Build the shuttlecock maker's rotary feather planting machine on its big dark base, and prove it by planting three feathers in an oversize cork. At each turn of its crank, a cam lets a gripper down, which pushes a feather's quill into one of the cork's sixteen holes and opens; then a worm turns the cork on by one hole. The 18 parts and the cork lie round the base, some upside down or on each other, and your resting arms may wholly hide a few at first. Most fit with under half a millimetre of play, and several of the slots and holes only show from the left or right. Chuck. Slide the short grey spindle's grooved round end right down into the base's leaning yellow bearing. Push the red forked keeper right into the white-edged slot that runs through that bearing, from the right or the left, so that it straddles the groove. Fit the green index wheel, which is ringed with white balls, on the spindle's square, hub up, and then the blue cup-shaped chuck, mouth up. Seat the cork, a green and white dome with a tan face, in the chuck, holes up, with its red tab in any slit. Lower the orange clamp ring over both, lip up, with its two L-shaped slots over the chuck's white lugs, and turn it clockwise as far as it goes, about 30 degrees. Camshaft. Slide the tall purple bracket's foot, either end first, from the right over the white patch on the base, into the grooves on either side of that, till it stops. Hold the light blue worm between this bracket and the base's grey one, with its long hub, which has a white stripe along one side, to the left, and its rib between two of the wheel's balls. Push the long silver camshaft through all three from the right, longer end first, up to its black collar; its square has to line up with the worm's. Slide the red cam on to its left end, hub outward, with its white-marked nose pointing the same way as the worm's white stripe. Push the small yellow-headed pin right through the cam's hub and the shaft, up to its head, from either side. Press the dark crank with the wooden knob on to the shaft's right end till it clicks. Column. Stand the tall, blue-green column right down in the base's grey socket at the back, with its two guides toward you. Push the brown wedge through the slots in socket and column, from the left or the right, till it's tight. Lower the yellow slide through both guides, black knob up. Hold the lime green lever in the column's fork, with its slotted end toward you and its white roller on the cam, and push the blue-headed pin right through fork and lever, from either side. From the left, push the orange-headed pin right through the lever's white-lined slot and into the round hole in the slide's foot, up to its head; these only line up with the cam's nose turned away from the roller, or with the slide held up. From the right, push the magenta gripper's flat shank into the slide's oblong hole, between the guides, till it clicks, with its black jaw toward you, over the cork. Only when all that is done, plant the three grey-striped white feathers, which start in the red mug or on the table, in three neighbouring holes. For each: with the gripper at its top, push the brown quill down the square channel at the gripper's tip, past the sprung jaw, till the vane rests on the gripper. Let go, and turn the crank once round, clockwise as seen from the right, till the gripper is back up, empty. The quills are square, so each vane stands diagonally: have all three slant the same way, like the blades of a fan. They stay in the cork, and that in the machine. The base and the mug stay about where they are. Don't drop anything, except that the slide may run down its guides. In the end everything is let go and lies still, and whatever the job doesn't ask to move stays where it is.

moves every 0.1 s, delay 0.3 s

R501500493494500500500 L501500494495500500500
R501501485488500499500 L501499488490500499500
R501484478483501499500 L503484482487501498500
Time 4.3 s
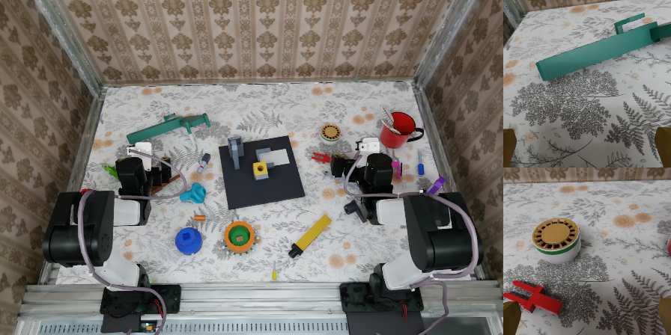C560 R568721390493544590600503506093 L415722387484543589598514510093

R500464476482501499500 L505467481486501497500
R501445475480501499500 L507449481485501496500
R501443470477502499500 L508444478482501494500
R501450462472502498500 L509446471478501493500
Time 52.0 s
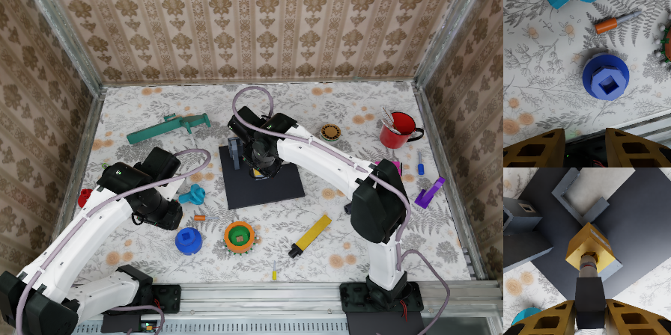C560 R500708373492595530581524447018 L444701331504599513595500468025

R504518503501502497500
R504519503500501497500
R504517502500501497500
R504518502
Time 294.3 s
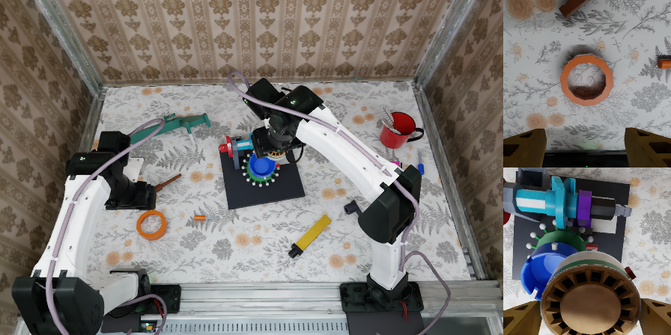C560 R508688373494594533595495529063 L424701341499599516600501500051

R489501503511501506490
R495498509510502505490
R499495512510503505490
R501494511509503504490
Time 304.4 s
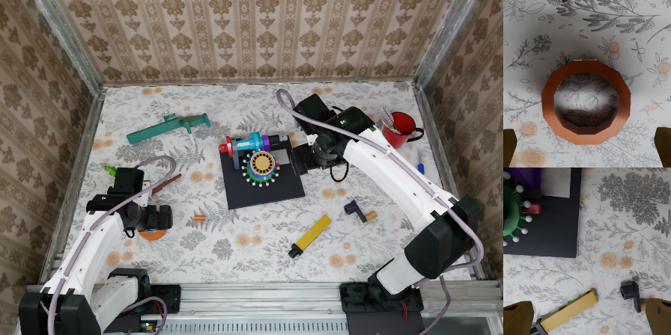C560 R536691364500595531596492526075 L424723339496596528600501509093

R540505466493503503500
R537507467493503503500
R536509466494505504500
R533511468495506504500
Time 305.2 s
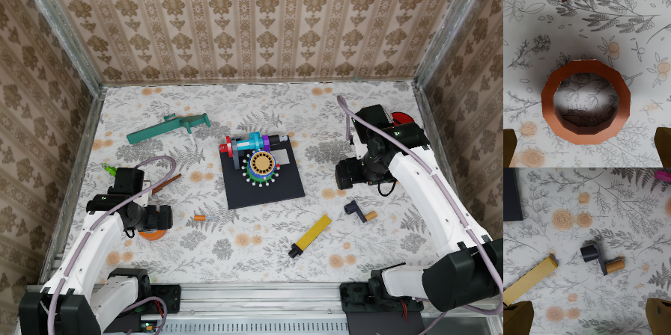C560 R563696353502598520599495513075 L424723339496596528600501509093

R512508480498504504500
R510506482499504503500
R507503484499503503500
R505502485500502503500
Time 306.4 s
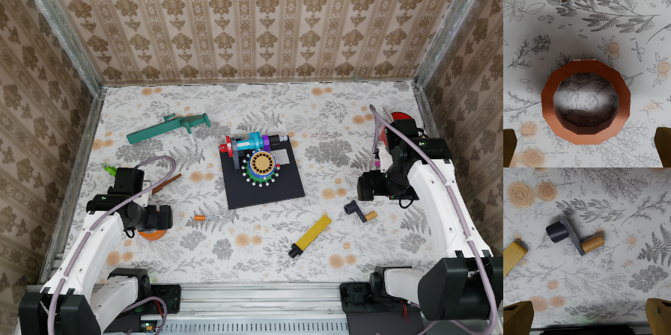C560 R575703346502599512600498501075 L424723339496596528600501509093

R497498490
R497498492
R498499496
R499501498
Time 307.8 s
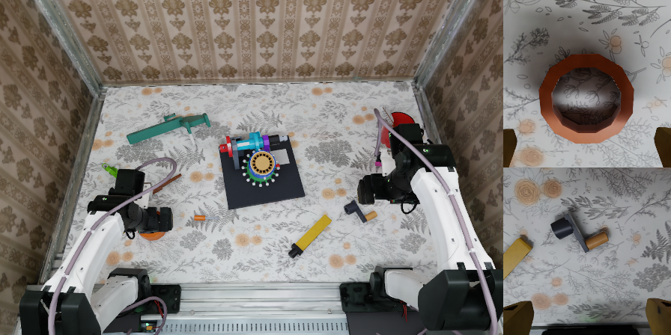C560 R575702344499599514600501501075 L424725337496597525600502509093

L500506510503500499500
L500508510503500499500
L500507509503500499500
L500505509503500499500
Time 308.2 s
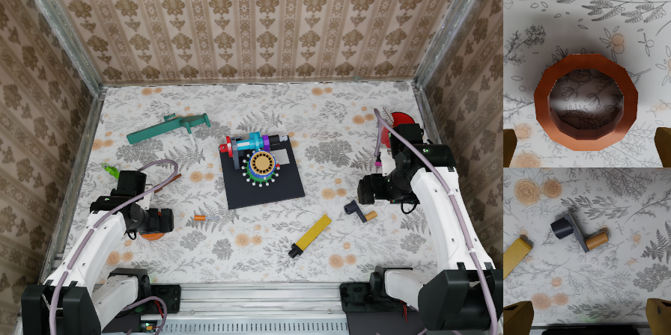C560 R575702344499599514600501501075 L424727338496597525600502509093

L500504510503500499500
L500506510503500499500
L500508509503500499500
L500506508503500499500
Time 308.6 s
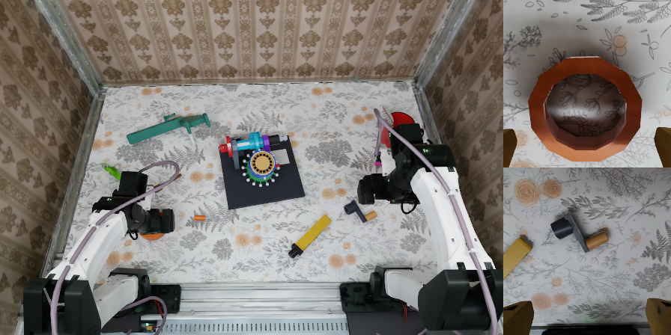C560 R575702344499599514600501501075 L424730338496597525600502509093

L500506509503500499500
L499506510503500499500
L499506509503500499500
L499504508503500499500
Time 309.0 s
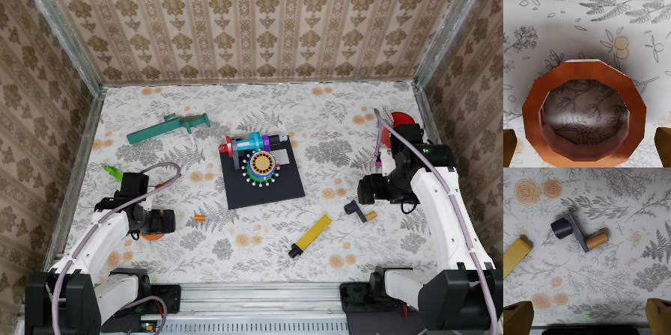C560 R575702344499599514600501501075 L424732339496597525600502509093

L499501508503500499500
L499500507503500499500
L499500506
L499500506
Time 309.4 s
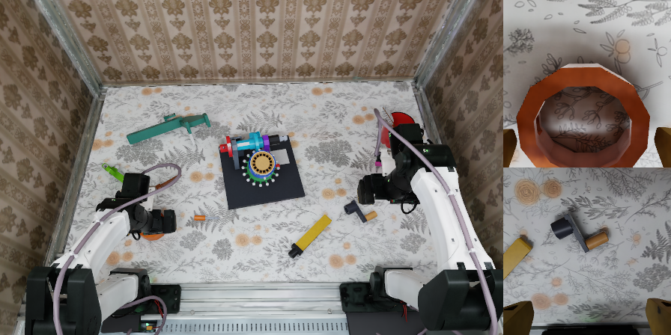C560 R575702344499599514600501501075 L424733340496597525600502509093

L500500505
L500500503
hold
hold
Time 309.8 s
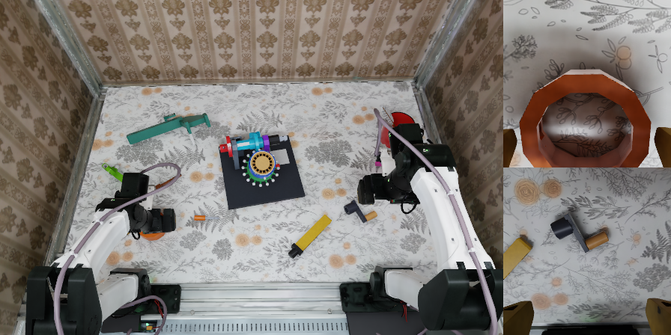C560 R575702344499599514600501501075 L423733341496596527600502510093

hold
hold
L501500500500500499460
L501500500500500499460
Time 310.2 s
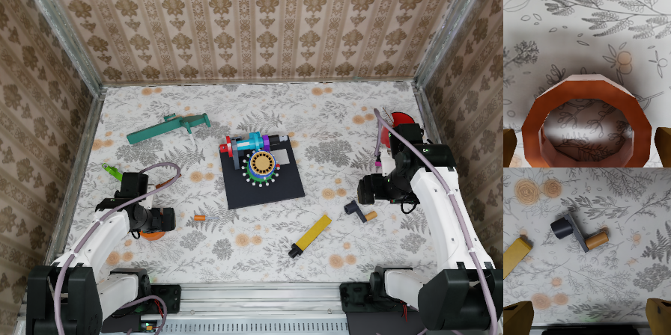C560 R575702344499599514600501501075 L423733341496596527600502510093

L501500500500500499460
L501500500500500500460
L501500500500500500460
hold
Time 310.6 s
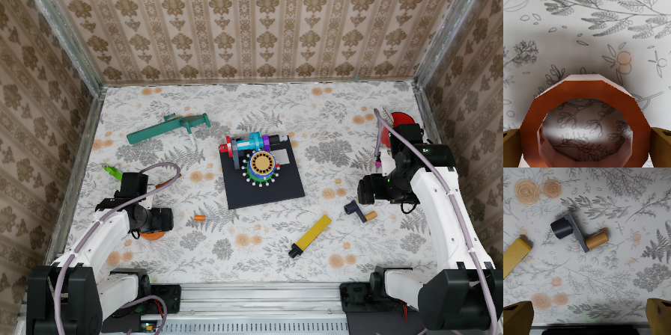C560 R575702344499599514600501501075 L423733341496596527600501510081

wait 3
L500492495498501500490
L499483491496502501490
L505470496497508503490
L511457505499514505490
L518449518504519506490
L522448522505522507490
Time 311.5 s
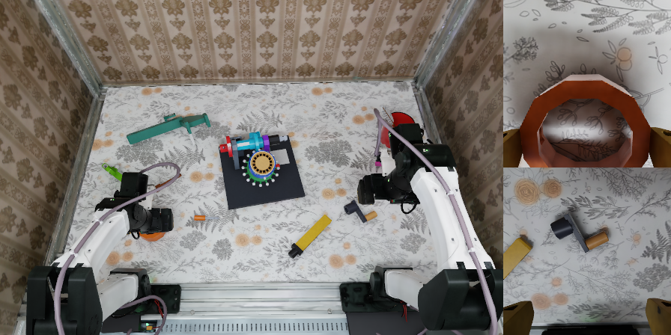C560 R575702344499599514600501501075 L423733340496597525600502509081

L525451520504523508490
L525455519503523509490
L527456519503522510490
L528456519504522511490
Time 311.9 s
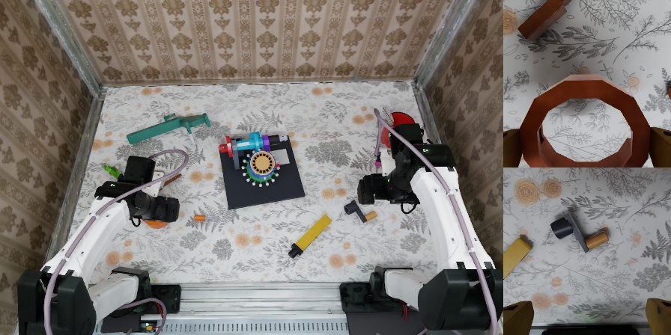C560 R575702344499599514600501501075 L431719346500595530599503490081

L531456519505522511490
L533457519506522511490
L536458517507522511490
L539460517507521511490
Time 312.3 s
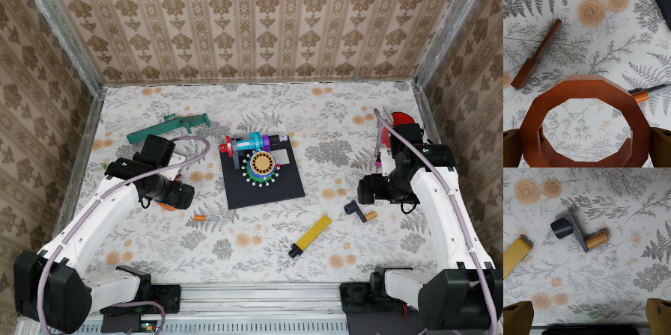C560 R575702344499599514600501501075 L444706354504594534594508465081

L537465514507519510490
L534469512507517509490
L529473509506515509490
L530475508507514508490
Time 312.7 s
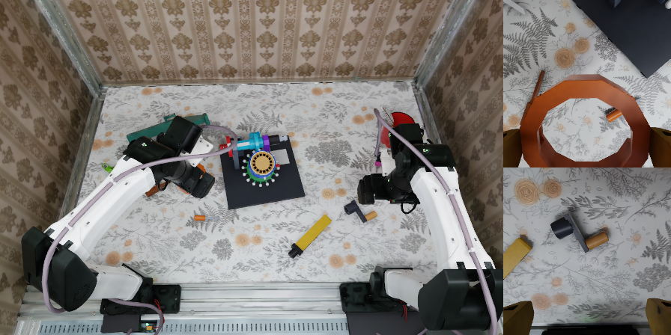C560 R575702344499599514600501501075 L459695359508592538582515444081

L533477509507513508490
L534478508507513507490
L535480508508513506490
L536482508509512505490
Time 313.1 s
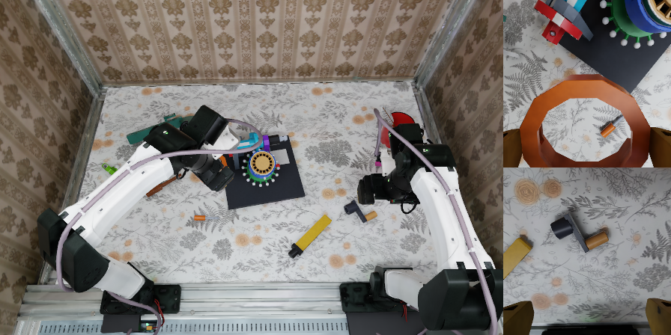C560 R575702344499599514600501501075 L472688362512591540570521432081

L537483508509512505490
L527485508508508504490
L528488508508508504490
L530492507509508503490
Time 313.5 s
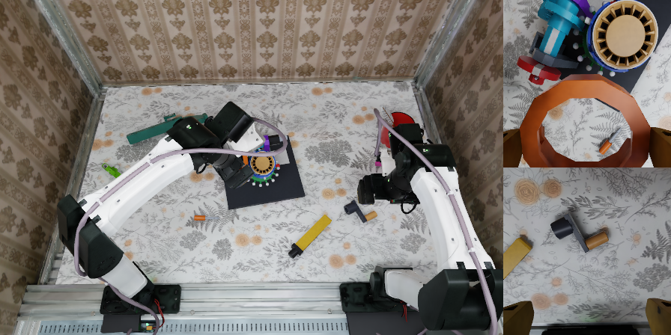C560 R575702344499599514600501501075 L486685363516590542558525423081

L536493507509509503490
L531493507508507502490
L524496511508505501490
L517498513508503500490
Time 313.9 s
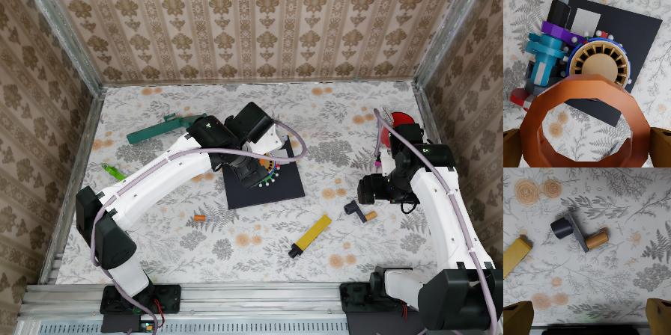C560 R575702344499599514600501501075 L496685363518589542550529418081

L515501514508502500490
L514503513507502500490
L511503510506501500490
L506504509505500501490
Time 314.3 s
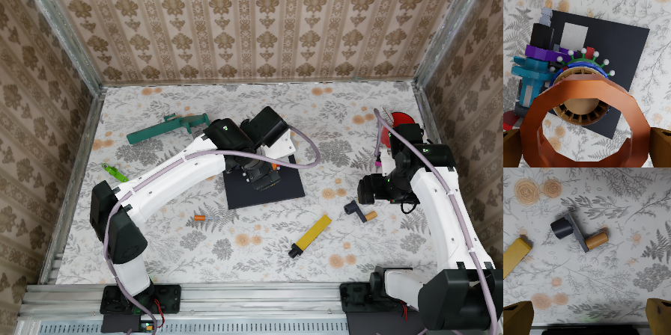C560 R575702344499599514600501501075 L502687363520589542544530415081

L502506508504500502490
L501507509504499502490
L500508509504499502490
L499508510504499502490
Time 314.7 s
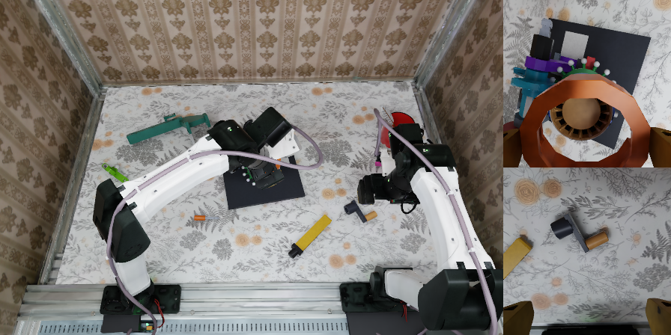C560 R575702344499599514600501501075 L505688365522588543543531415081

L499506510504499502490
L500502509504499501490
L501500509504499501490
L500499508504499501490
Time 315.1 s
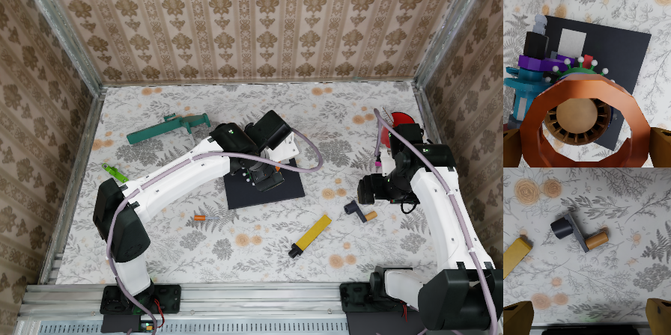C560 R575702344499599514600501501075 L505691365521588542542531415081

L500499508504499501490
L500499508504499501490
L499500507503498501490
L499500506503498502490
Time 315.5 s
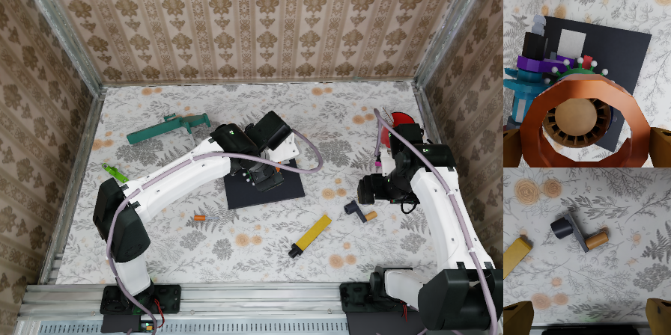C560 R575702344499599514600501501075 L505692365521588543542531415081

L498501504
L499500502
L500498501
L501498500
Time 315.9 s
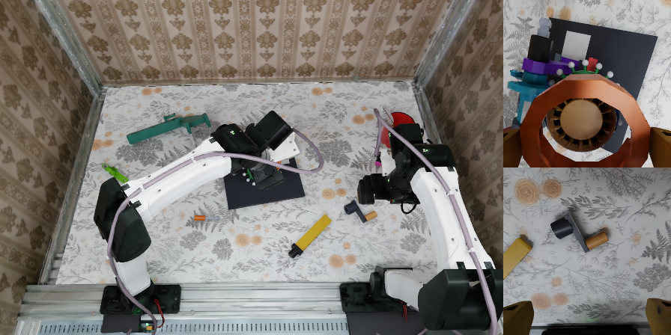C560 R575702344499599514600501501075 L505692367520587545542534416081

L501498499
L501498499
hold
hold
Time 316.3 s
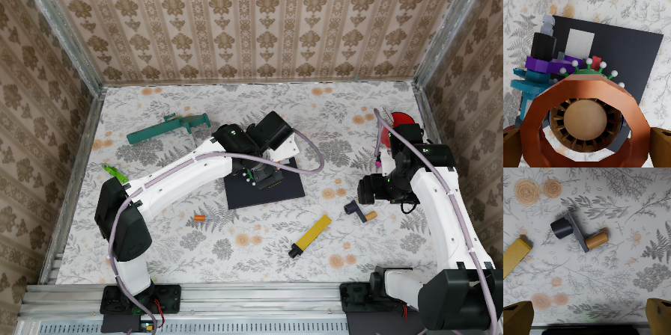C560 R575702344499599514600501501075 L504692367519587546543535417081

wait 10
L499498500
L499498500500500499490
L499499501
L499501500
L499501500
L499502501
L499503501
L499504501
L499505501
L499507501
L498507501
L498507500
L497508500
L497508500
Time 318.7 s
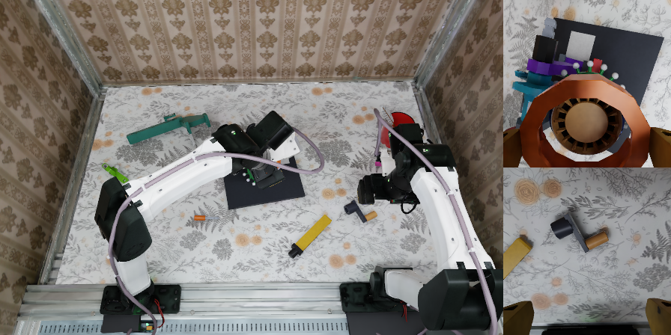C560 R575702344499599514600501501075 L505692368519586547543535417081

L497508500
L497505499
hold
hold
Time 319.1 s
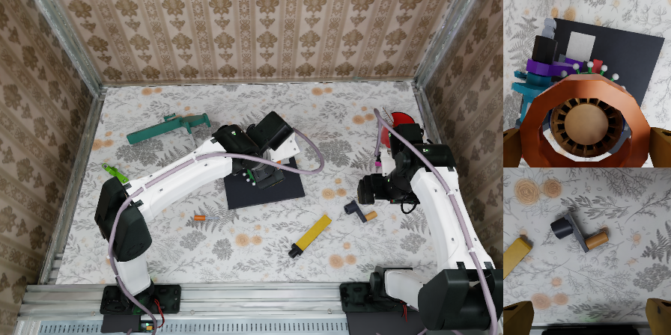C560 R575702344499599514600501501075 L505693368519586547543535417081

L501498499
L500498499
L500498499
L500498499
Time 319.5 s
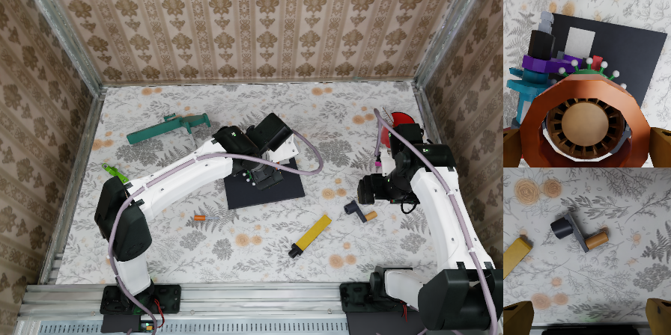C560 R575702344499599514600501501075 L504694368518587546543535417081

L500497499
L500497499
L500497499
L499497499
L499497499
L499498499
L499498499
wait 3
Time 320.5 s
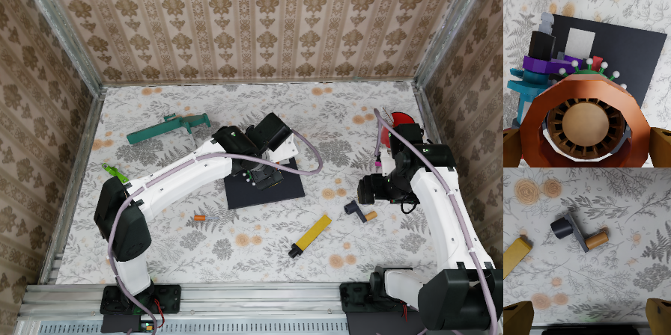C560 R575702344499599514600501501075 L504694368519586547543535417081

hold
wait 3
L500501500500500500509
hold
L499503501
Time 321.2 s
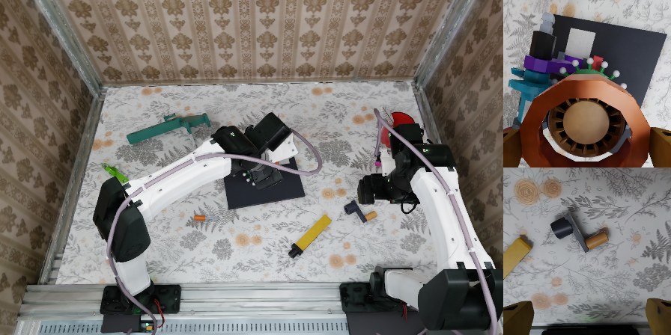C560 R575702344499599514600501501075 L504694368519586547543535417081

L499505502499500500500
L500505502
L500505503
L500507503500500501500
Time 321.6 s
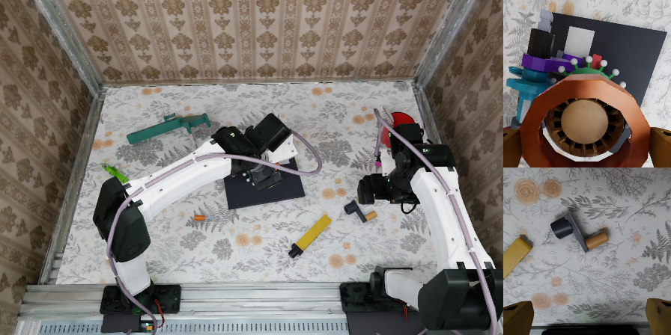C560 R575702344499599514600501501075 L504695367518587546543535417081

L499509503
L499510503499500501500
L498513504
L498516504
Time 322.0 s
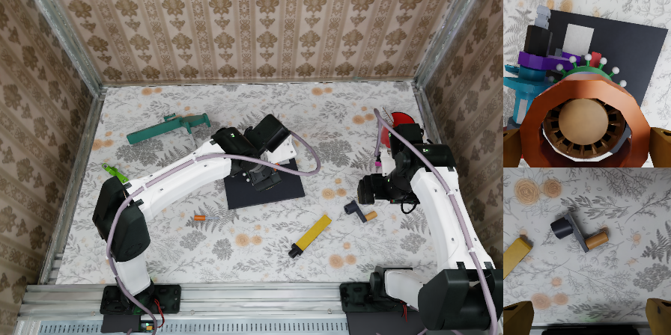C560 R575702344499599514600501501075 L503696368518587546543535417081

L498516504
L497518504498499503500
L497521505497499503500
L498519504497500503500
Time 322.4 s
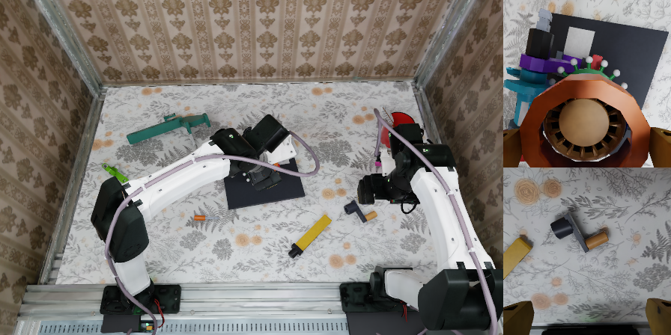C560 R575702344499599514600501501075 L503696368520586547543535417081

L497520502497500504500
L495521501496499506500
L495522500496499506500
L493523500495499507500
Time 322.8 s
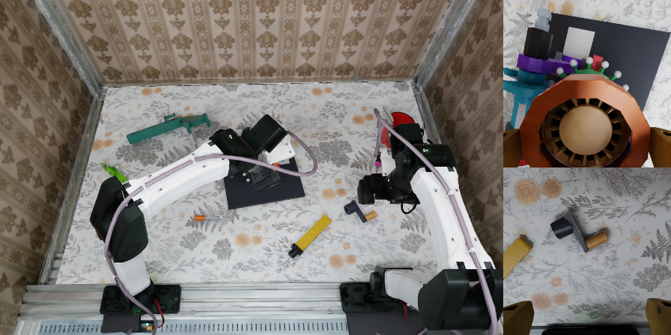C560 R575702344499599514600501501075 L503697369521586546543534417081

L492526499495499508500
L491527499495499509500
L489529498494499510500
L488531497493499510500
L487532497493498511500
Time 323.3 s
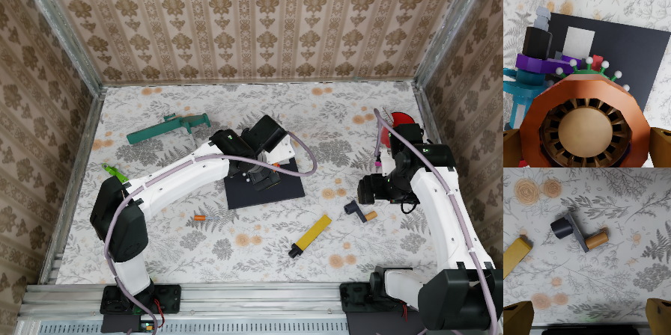C560 R575702344499599514600501501075 L503698369521586546543534416081

L487532497493498511500
L488531497493499511500
L489528497494499510500
L491525497494499509500
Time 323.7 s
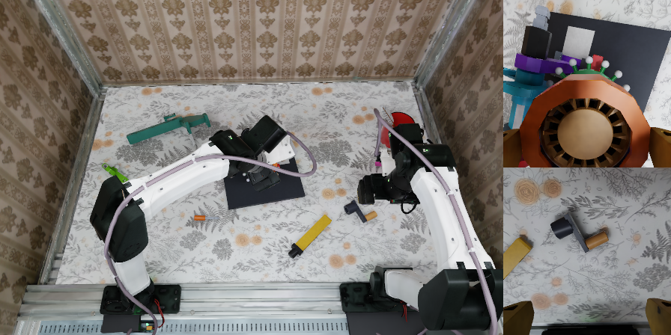C560 R575702344499599514600501501075 L503698369521586546543534416081

L493520497495499507500
L495515497496500506500
L497512497497500505500
L498510497497500504500
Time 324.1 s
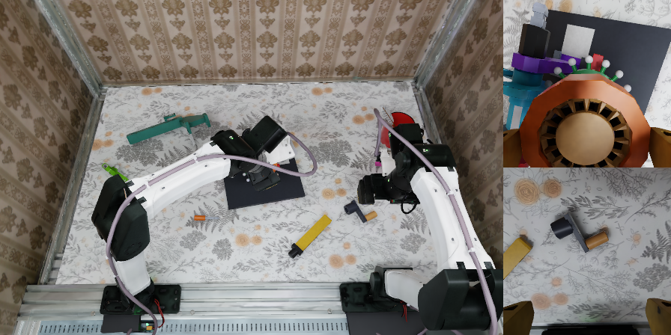C560 R575702344499599514600501501075 L503699370520587546543534416081

L499508497498500503500
L501506498
L503503498499501502500
L502503498
L502503498
L502503498
L502503498
L502503498
L501503499
L501503500
L501503500
L500503500
L500503500
L500503500
L500503499
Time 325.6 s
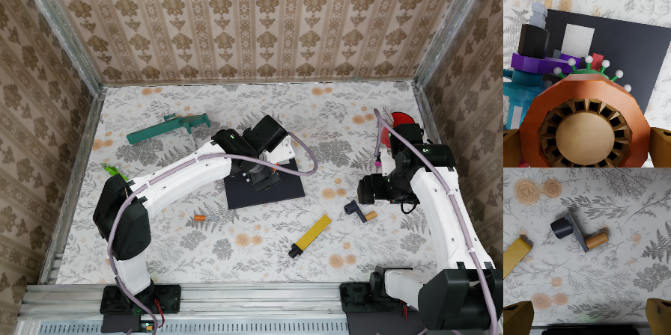C560 R575702344499599514600501501075 L503699370520587545542534416081

L500503499
L500503499
L500503500
L500503499
L500503500
L500502500
L500502500
L498503500500502502500
L496504501500504504500
L496504501499510506500
L496504501499515508500
L497504500499519509500
L497504499498521509500
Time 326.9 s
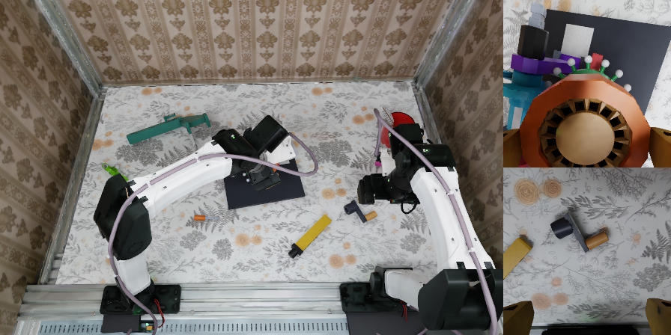C560 R575702344499599514600501501075 L503699370519587545540535415081

L497504499497522509500
L496503500497523509500
L496503500497522509500
L496503500497521508500
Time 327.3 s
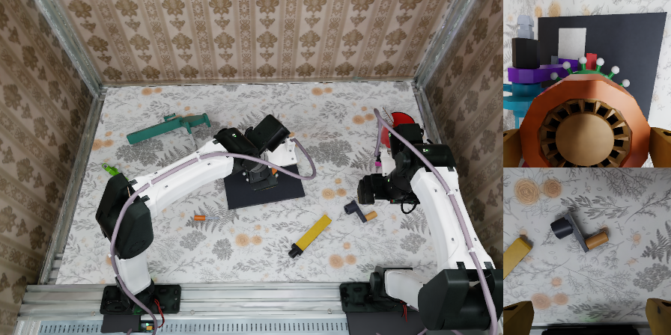C560 R575702344499599514600501501075 L504700369519588543523539411081

L496503500497517506500
L496503500497514505500
L496503500498512504500
L496503501498510504500
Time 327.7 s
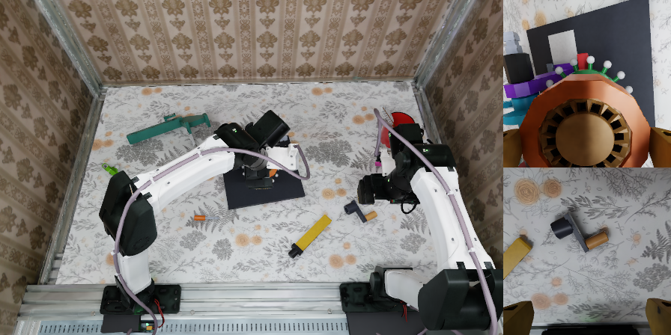C560 R575702344499599514600501501075 L504700369520590538501539408081

L496503501498510503500
L497503502497510503500
L497503502497509503500
L497503502497509503500
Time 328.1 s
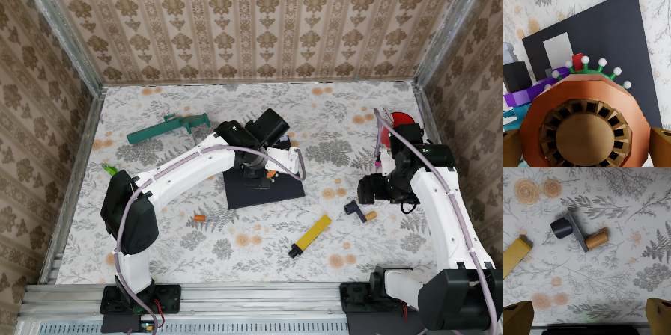C560 R575702344499599514600501501075 L504700369520591536490538408081

L496503501497509503500
L496503501498510503500
L500500500500500500500
L500500500500500500500
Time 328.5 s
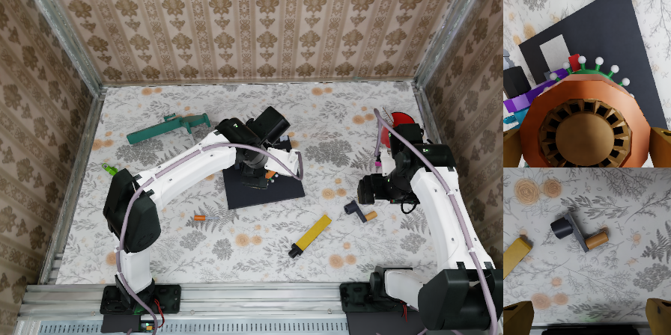C560 R575702344499599514600501501075 L504700368519592534481537409081

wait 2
R496495500498495503495 L499499501500499498500
R492490500497490506495 L500497502501498497500
R487485506498484510495 L498498499500499498514
R483482512500480513495 L497498497499499500512
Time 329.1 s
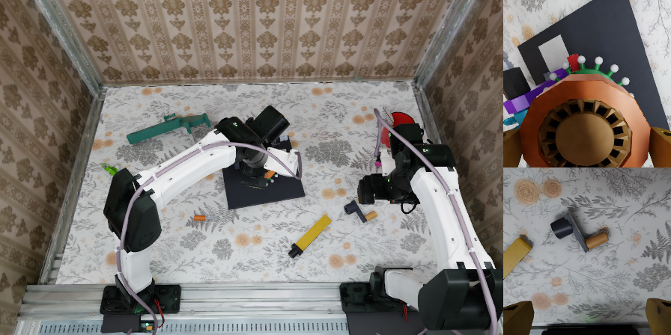C560 R575702344499599514600501501074 L504700369519592533480536409081

R481482516502476515495 L494491492498499500508
R480483517503474516495 L492483488498499501500
R480483518505474517495 L494470486499498500495
R480483519506474518495 L496459483499497500495
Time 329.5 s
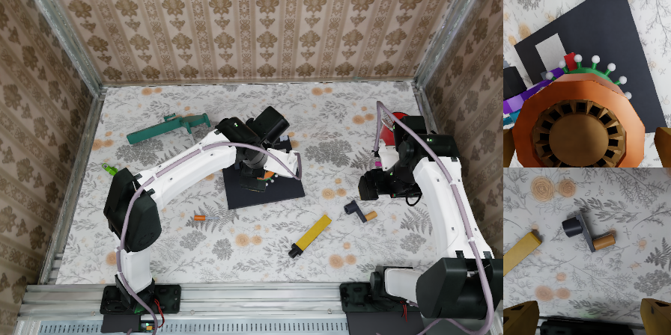C560 R573699346491599511599507513067 L503701368518593532479535409092

R481484518507476517495 L507457476499496498495
R482484517508477517495 L517461469499495496495
R483486513507481515495 L519471470498494496495
R485486512508483514495 L524488475498493495495
